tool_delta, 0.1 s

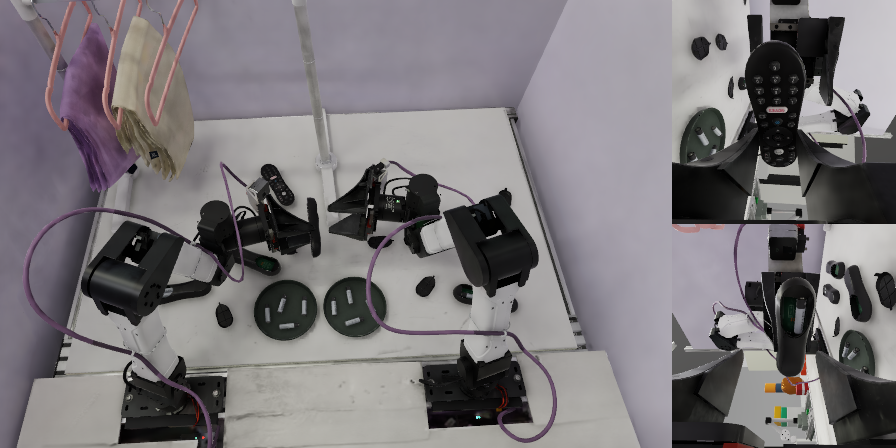R -12 800 483, -99 1 13, 0 100 -2, 79. L -68 815 457, 95 4 31, 3 -100 5, 40. Camera 967, -1 86 50, 100 1 0

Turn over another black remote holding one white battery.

R492501527502498496501 L493514501494497505486
